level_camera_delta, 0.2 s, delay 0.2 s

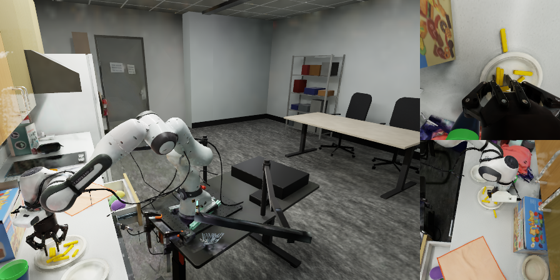R -627 699 764, 0 100 0, 84 -1 55, 34. Camera 716, 0 30 95, 100 0 0

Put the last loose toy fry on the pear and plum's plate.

R501497501500500500501
